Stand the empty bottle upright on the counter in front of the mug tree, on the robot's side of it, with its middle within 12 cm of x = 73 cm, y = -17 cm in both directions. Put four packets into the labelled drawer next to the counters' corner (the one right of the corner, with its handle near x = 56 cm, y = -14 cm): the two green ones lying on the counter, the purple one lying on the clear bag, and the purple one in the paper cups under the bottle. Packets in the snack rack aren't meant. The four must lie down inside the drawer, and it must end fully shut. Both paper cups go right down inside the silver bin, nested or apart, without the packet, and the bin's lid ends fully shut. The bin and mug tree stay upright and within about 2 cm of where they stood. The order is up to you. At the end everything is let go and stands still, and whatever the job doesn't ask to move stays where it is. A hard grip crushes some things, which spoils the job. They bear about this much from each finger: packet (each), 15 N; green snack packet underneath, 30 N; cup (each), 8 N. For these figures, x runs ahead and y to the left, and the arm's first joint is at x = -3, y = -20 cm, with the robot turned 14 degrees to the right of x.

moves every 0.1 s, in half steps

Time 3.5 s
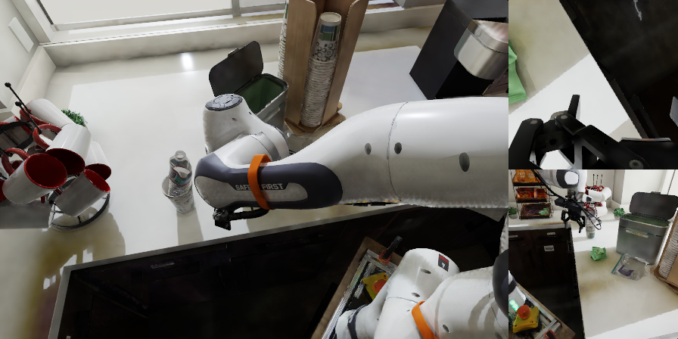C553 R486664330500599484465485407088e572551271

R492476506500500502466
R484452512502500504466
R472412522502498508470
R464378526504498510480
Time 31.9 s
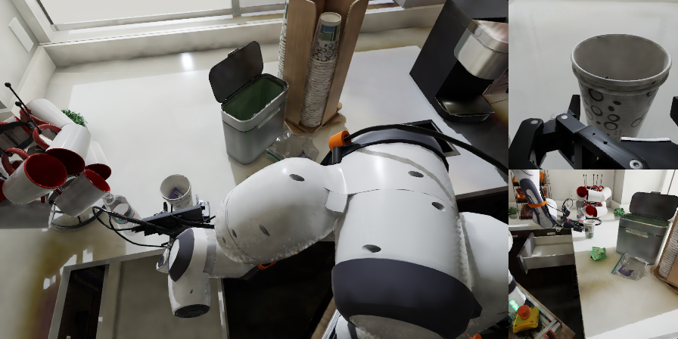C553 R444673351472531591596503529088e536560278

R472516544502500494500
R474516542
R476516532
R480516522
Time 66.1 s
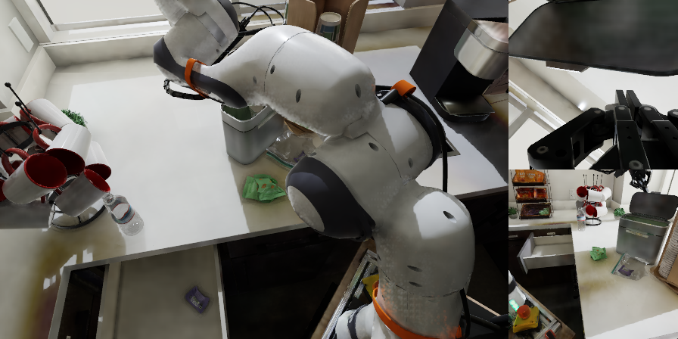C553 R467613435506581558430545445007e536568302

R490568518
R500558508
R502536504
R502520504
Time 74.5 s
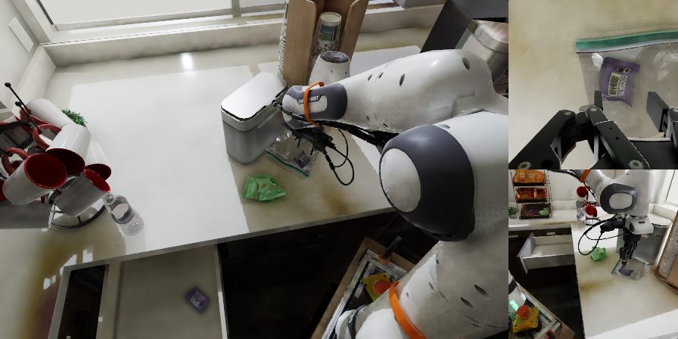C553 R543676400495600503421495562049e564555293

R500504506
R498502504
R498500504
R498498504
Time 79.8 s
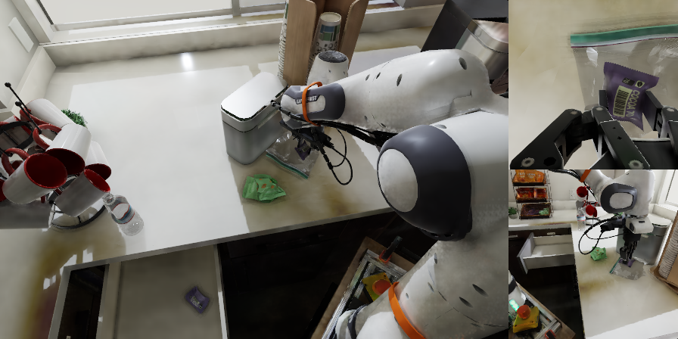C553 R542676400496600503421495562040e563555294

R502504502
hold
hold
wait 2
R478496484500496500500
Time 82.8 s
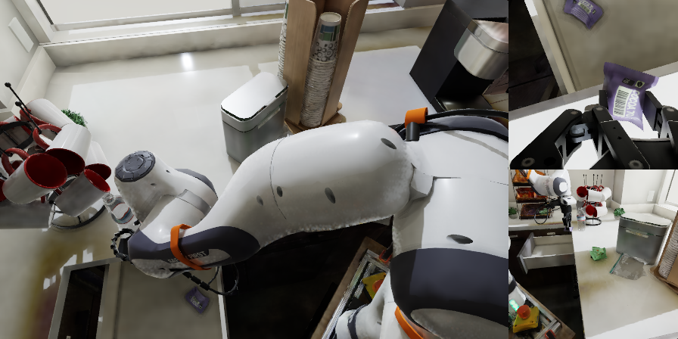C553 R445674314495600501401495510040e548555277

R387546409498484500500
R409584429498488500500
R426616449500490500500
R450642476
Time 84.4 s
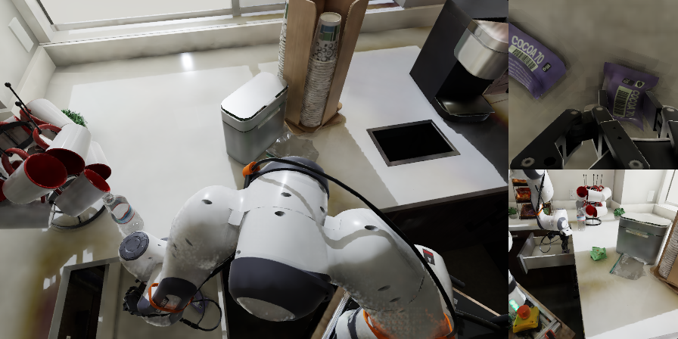C553 R430731302497600500400497502041e511582285

R492498500500502504513
R496498500500502502510
hold
hold
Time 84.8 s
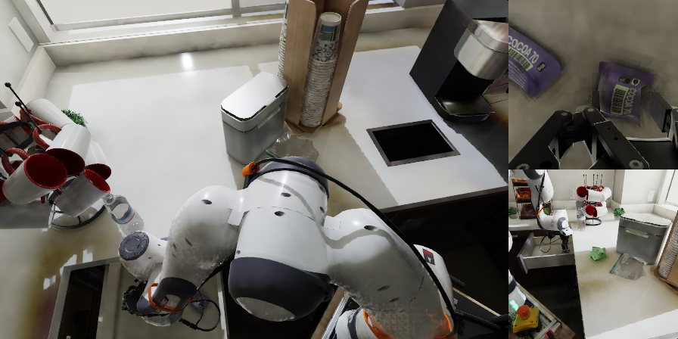C553 R429731302496600500400496502053e511582285

hold
R500472498
R502444498
R502400498500498502530
R508362496500496500530
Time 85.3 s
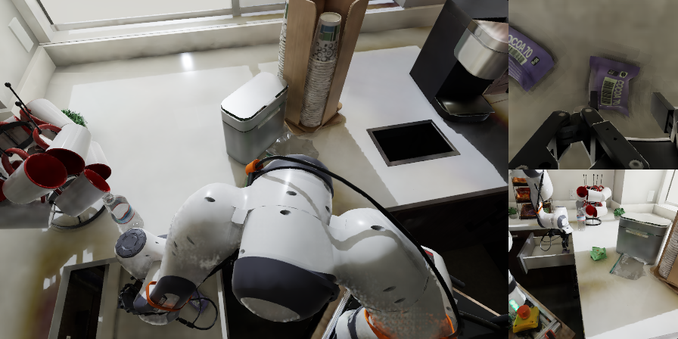C553 R427727303494600501400494502056e512581285

R518334492498492500527
R526322488498490498518
R534322486496488498509
R538326484494486498500
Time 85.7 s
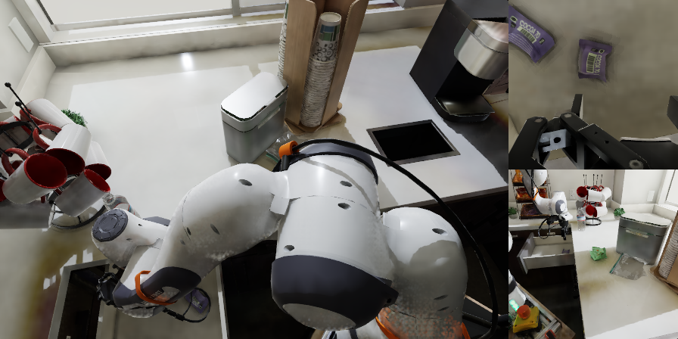C553 R425700304492600502400492500083e524568281

R552336494494486500500
R564344504494484500500
R594374531492484500500
R616400551492484502500
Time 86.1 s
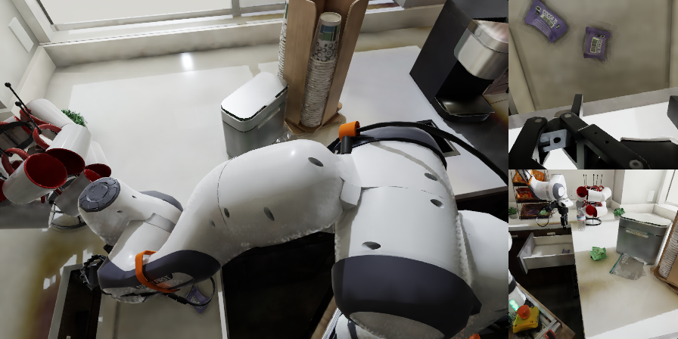C553 R430678308490600502401490495084e538559278

R637438567492484502500
R649464577494484502500
R653480577494484502500
R649486573494484502500
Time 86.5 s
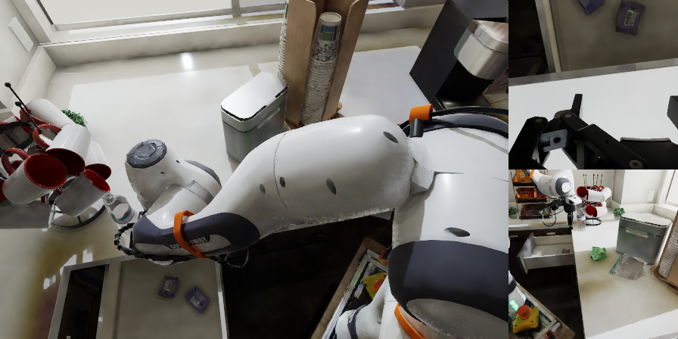C553 R446673322490599501401490491084e550554278

R643486573494484504500
R639484571494484506500
R637484571494484506500
R635484571494484508500
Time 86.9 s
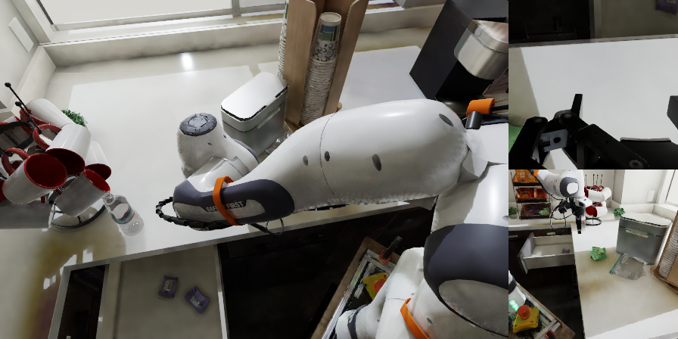C553 R468671339489599500402489486084e560552277

R633484571494484508500
R631482569494484508500
R629482567494484506500
R625482567494484506500
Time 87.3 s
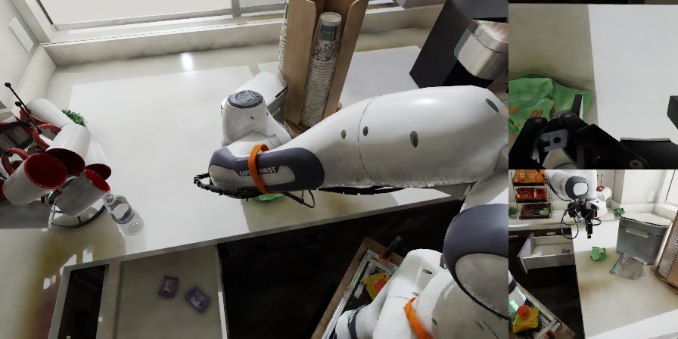C553 R487670355488599499402488482084e567551277

R622484565494484508500
R620484565494484508500
R606492557494484508500
R590496549494484508500
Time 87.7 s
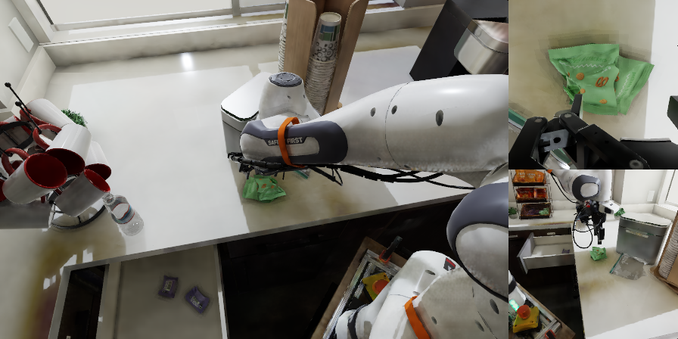C553 R506669368486599499404486477084e571551278

R554510526494488506500
R524524508494490506500
R504522496494490504500
R496518492496492504500
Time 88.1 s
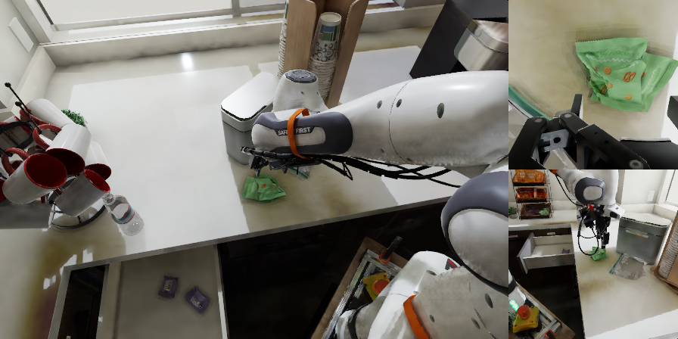C553 R512672371485599497404485476084e571551279

R494510494496492504500
R494502496498494506500
R492500496498494506500
R494498498498494506500
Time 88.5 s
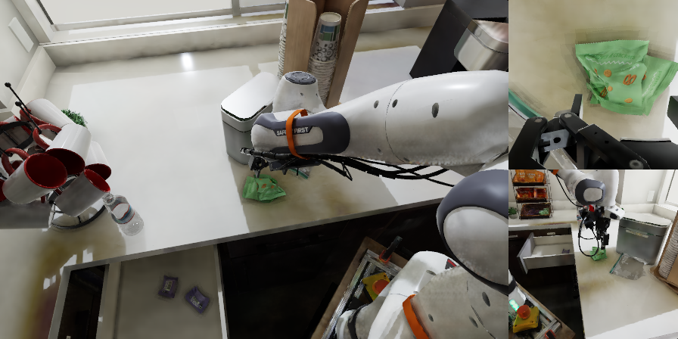C553 R511672370485599496404485475084e571551280

R496500498498496504500
hold
hold
hold
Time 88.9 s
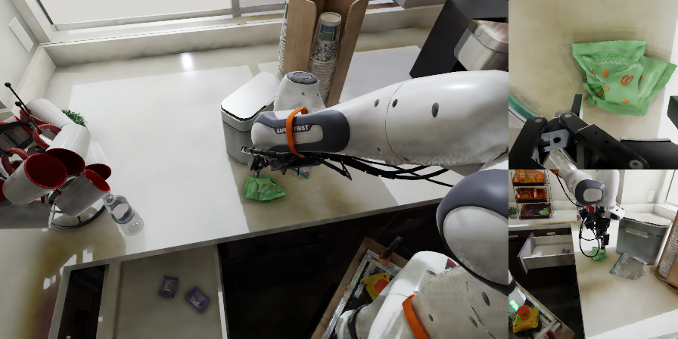C553 R511672370483598495405483473084e571551280

hold
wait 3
R498516498
R498534496
R498550496
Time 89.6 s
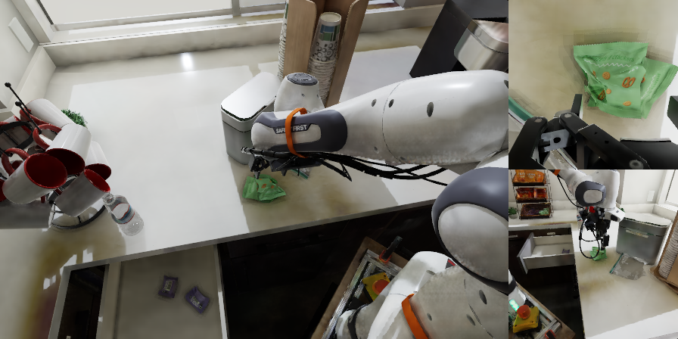C553 R511674370483598494405482474084e569552281

R500562498
R500560496
R500554496
R498542496
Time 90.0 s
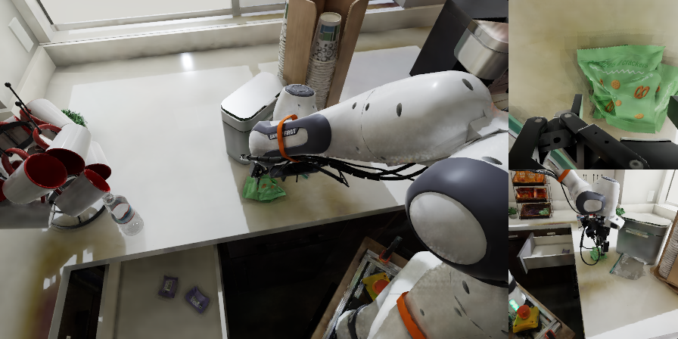C553 R511682370484598494405483474084e565553284

R498534496
R498522494
R498514494
R498506494
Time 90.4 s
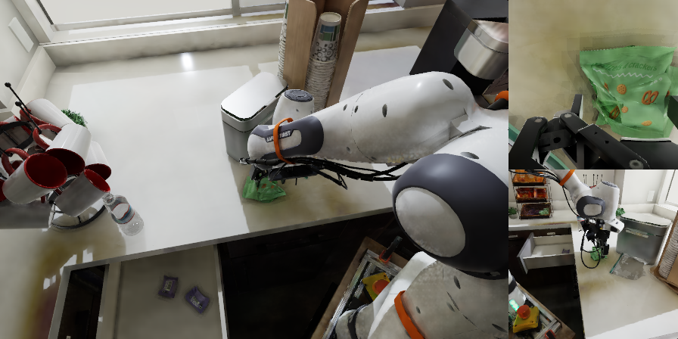C553 R511686370484599493405483474084e563553286

R496502492
R496502492
R496502492
R498502492504500502477
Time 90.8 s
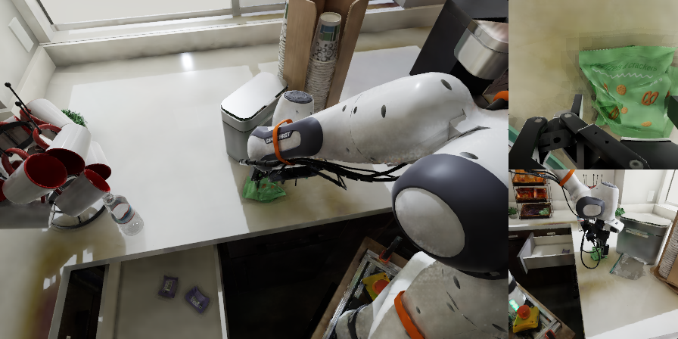C553 R511686370484599494405483473082e563553286

R498500492502500502477
R500496494502500502481
R500494496500500500491
R502494496
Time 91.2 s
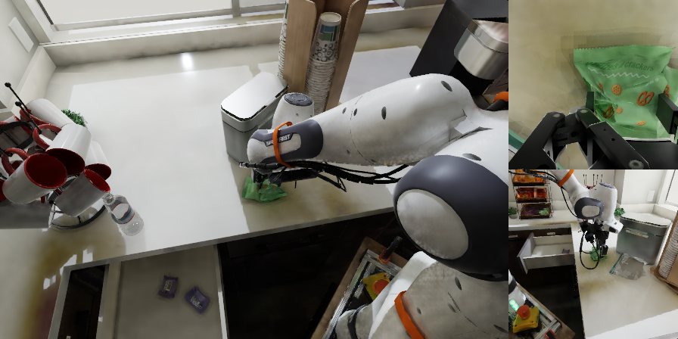C553 R511687370484599495405483473063e563553286

R502496498
R502496498
hold
R502482500
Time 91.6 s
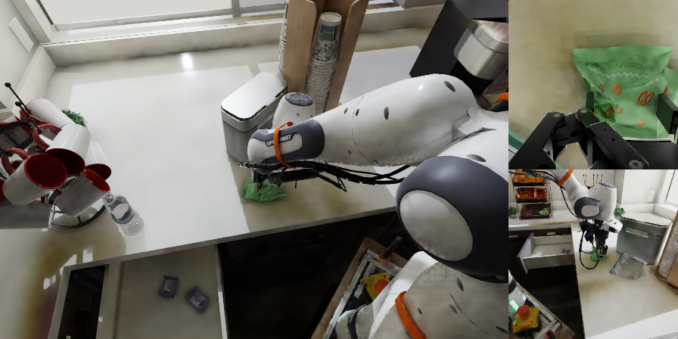C553 R511686369483598495405483473062e564553285

R502466500
R504442500
R504424500
R504424502
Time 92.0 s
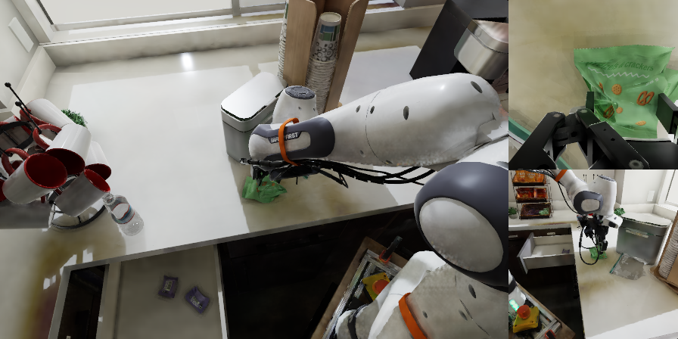C553 R510679369483598496406482472062e567552282

R506432504
R510456506
R512478506498504496500
R512492508498504494500
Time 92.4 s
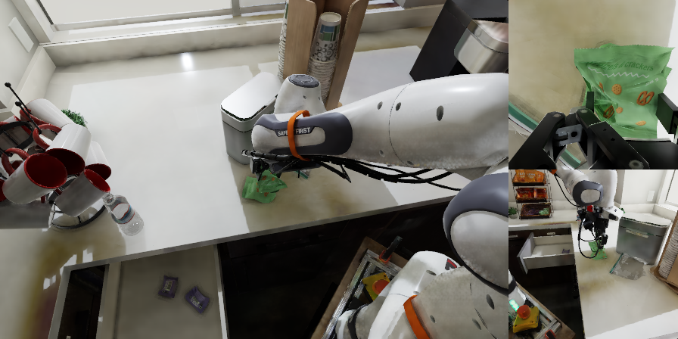C553 R509672368481598496406481471062e572551279

R512500508498504494500
R510502508498504494500
R510500508498504494500
R508500508498504494500
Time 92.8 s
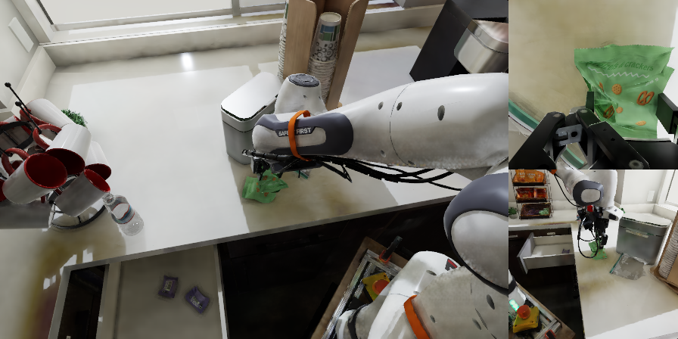C553 R510672368482598496406482472062e572551279

R504500508
R500500508
R498502506
R498504504
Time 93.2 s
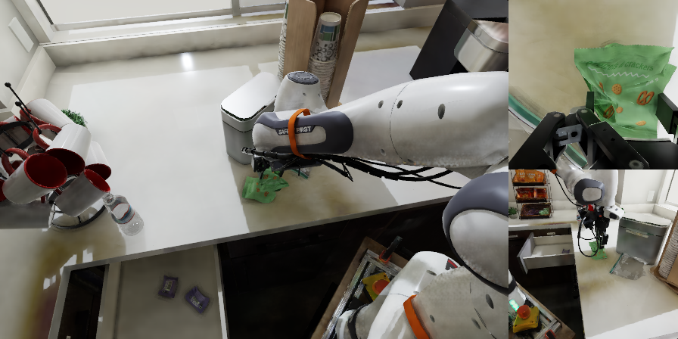C553 R511672369483599495405483474062e572551279

R498504502
R498504500
hold
hold
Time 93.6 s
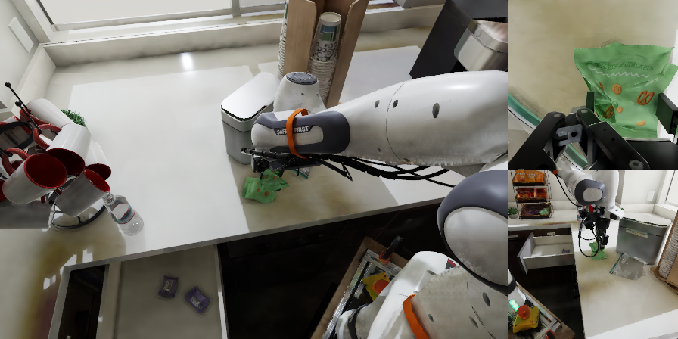C553 R511672369484599495405483474062e571551279

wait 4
R478494484
R456492466
R422486437500502502500
R399480415500504502500
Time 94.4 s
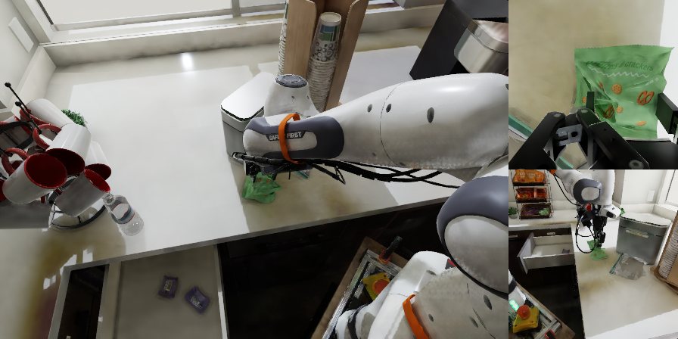C553 R506672366485599495405484474062e570551279

R387476401
R385476395502506504500
R389480393502506504500
R391484395502506504500
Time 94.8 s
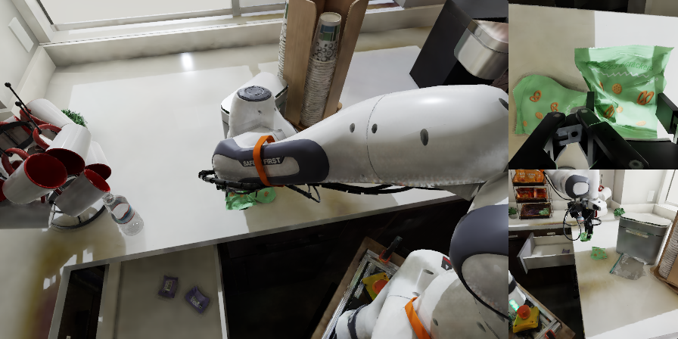C553 R485669350485599495404484476062e568551276

R391492399502506504500
R389496401502508504500
R387500405502508504500
R381506407502508504500
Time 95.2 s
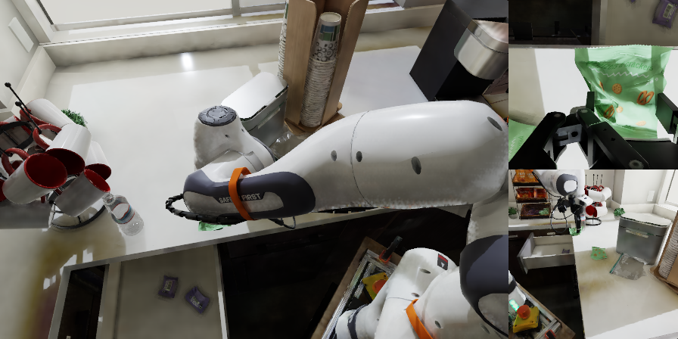C553 R468667333484599496404484479062e565551274

R377510411502508502500
R373514413502506502500
R371516415500506502500
R371516417500506502500
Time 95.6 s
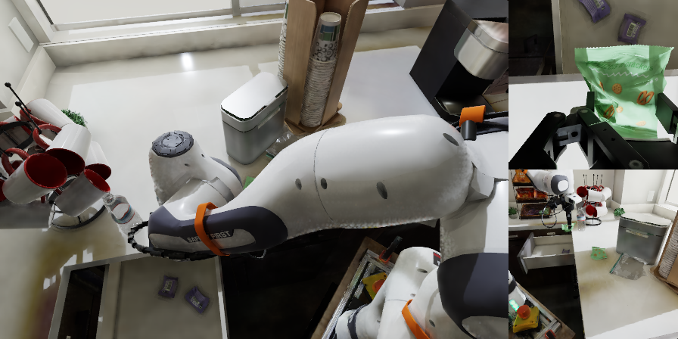C553 R450668318484599496403483482062e558552274

R369516417500506502500
R369516417502506502500
R367516415502506502500
R365516415500508502500
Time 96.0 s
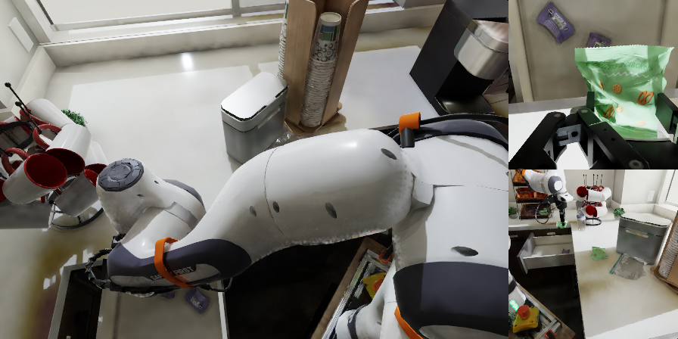C553 R432669304484599497403483485062e547555276

R369536417500506502500
R373556421500506500500
R396596441
R416626457
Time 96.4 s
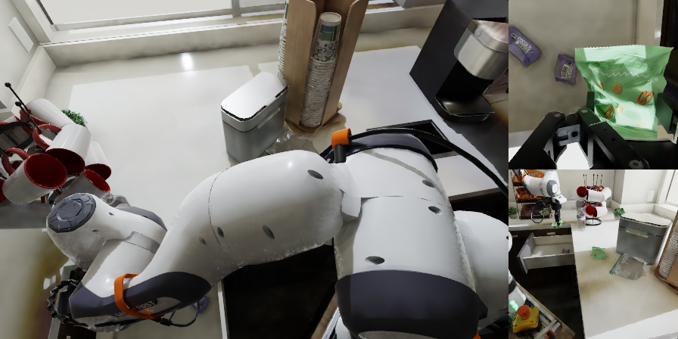C553 R417676291484599497402484487062e534561277

R444650480
R464662494
R476662502
R482660506
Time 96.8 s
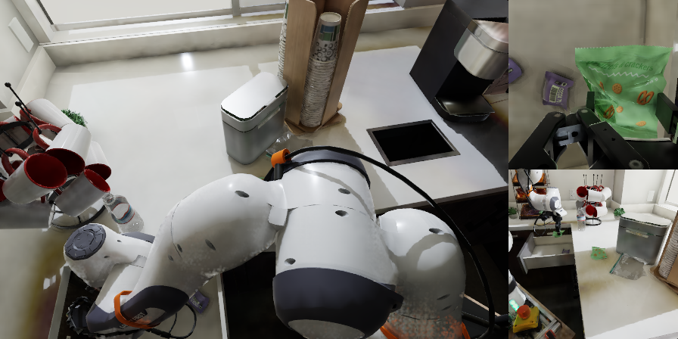C553 R413700289485599496402484488062e520571280

R484646506
R484636506
R484610506
R484590506504500504500
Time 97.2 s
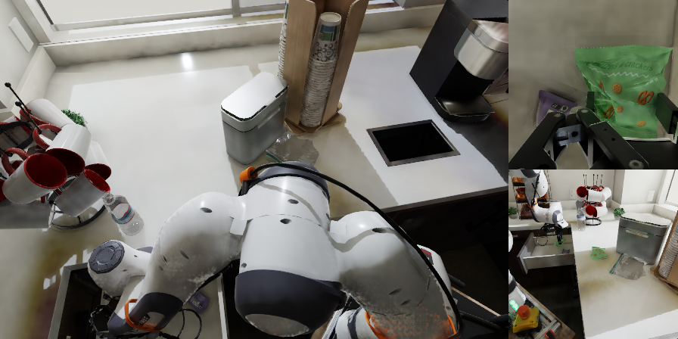C553 R413720289485599496402485489062e511581282

R484566508504500504500
R486552508506500504500
R488530508506498504500
R490516508506498504500
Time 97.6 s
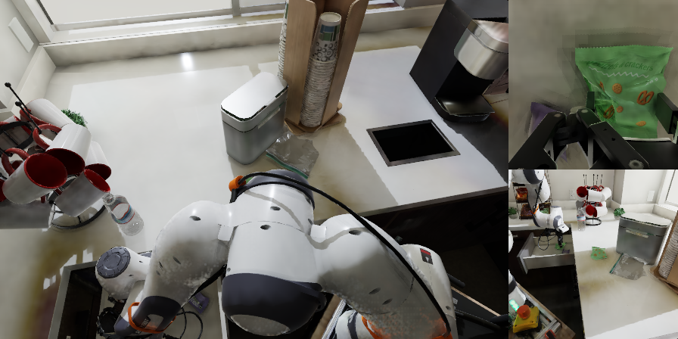C553 R412727289484599496402484489062e507586282

R490508508506498502514
R494508508504498502514
R496508508504498502511
R496508508
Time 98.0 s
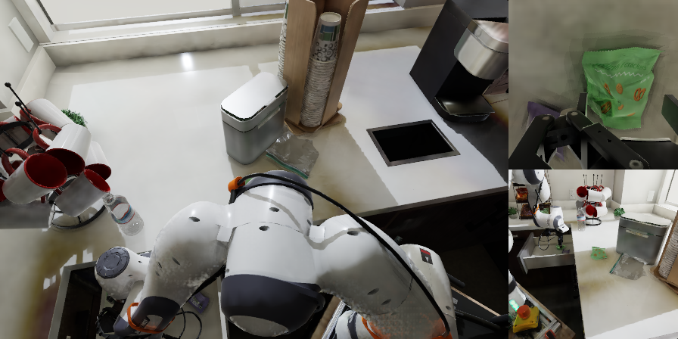C553 R412728289484599496402484489075e507586282

R498506506
R498504502
hold
hold
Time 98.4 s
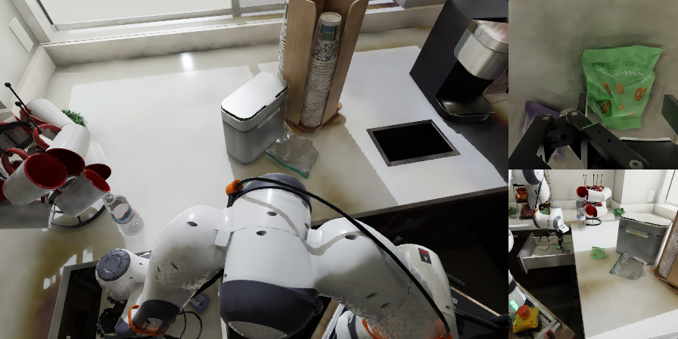C553 R411729289483599498402483488075e506587281

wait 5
R500472500
R500446500
R502402500500492498513
R510366498502482496513
